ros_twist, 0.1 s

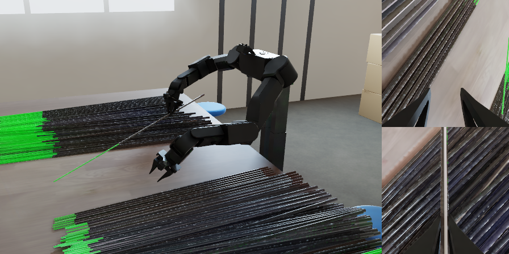R 383 -332 116, 36 31 -88, 65 -76 0, 9. L 663 390 115, 60 -24 -76, 55 -57 61, 41. Camera 987 1688 805, -32 -88 -34, -94 34 0

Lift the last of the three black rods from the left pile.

right_twist: {linear: {x: 0.104, y: -0.015, z: -0.024}, angular: {x: -0.08, y: 0.07, z: -0.36}}
right_gripper: {position: 0.000}
left_twist: {linear: {x: -0.022, y: -0.028, z: -0.026}, angular: {x: 0.26, y: 0.23, z: -0.34}}
left_gripper: {position: 0.041}
